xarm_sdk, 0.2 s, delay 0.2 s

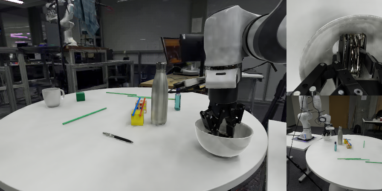R 274 100 48, -8 -9 -99, -59 -80 12, 46. Camera 196 605 285, 57 -78 -24, -81 -59 0
arm.set_servo_cartesian([273.7, 100.1, 48.2, 173.1, 0.2, -36.6])
arm.set_gripper_position(442)

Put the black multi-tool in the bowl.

arm.set_servo_cartesian([279.2, 105.1, 38.2, 173.0, 0.5, -37.1])
arm.set_gripper_position(50)
